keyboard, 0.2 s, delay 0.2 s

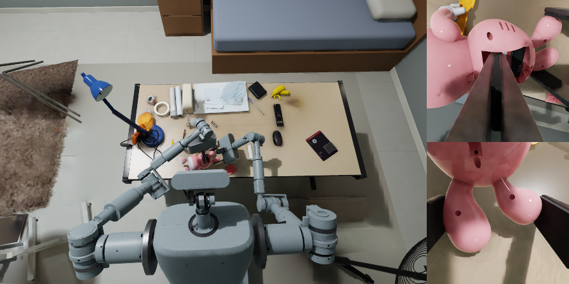R 9 1381 445, -63 76 -12, -26 -6 96, 81. L -55 1308 427, 2 98 -21, 94 5 34, 0. Camera 1402, 0 93 37, 100 0 0

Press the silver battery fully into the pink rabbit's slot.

R> x5 L> f3 s1 j1
